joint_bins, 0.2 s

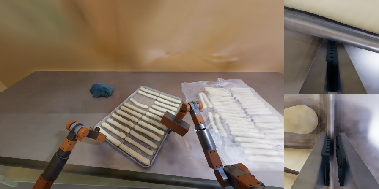R joints 133 -90 -104 -77 15 107 50, 516 -178 38, 18 12 -98, -53 -82 -20, 6. L joints -98 -87 117 -116 -3 102 -11, 471 290 23, 33 -11 -94, -30 -95 0, 0. Torso joints 256. Base. Camera 57 0 730, 78 1 -63, 0 -100 0

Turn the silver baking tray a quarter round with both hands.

126 125 129 125 125 132 138 0 125 129 125 133 128 125 127 0 128 128 128 128
